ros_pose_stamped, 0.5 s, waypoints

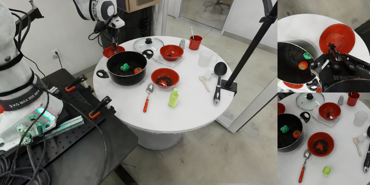R 549 267 91, -3 -1 -100, 68 73 -3, 14. Camera 54 -466 614, 45 48 -75, 70 -72 -4
pose: {position: {x: 0.5489, y: 0.2669, z: 0.0908}, orientation: {x: -0.368, y: -0.930, z: 0.009, w: 0.013}}
gripper: {position: 0.0142}

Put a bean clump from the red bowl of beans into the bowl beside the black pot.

pose: {position: {x: 0.5565, y: 0.2816, z: 0.0461}, orientation: {x: -0.379, y: -0.926, z: -0.001, w: 0.002}}
gripper: {position: 0.0005}
